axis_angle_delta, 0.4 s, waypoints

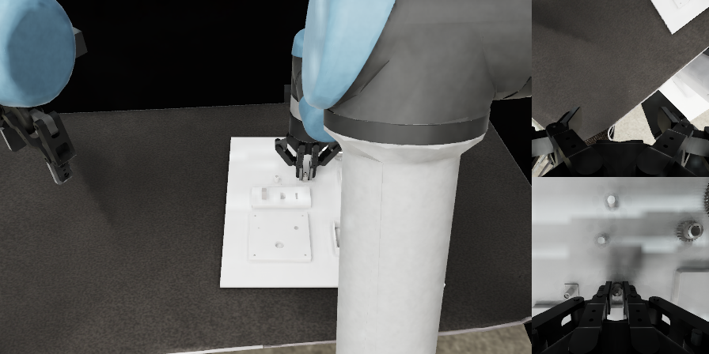R 555 -122 33, 0 0 -100, -7 -100 0, 12. L 326 254 311, 1 2 -100, -66 -75 -2, 85. Camera -117 6 717, 69 -5 -72, -7 -100 0

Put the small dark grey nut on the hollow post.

right position: 0.0 0.2 0.9; rotation: -0.10 0.85 0.52 0.1; gripper: 0.0
